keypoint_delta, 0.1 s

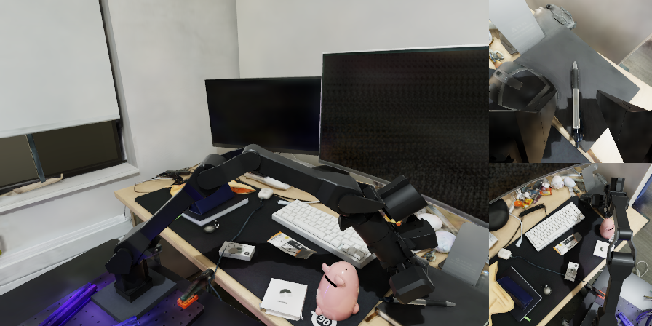R 321 439 480, 61 79 -8, -15 1 -99, 51. Camera 508, -2 33 94, 100 5 0

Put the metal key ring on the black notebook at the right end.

R500497500499500496500500505
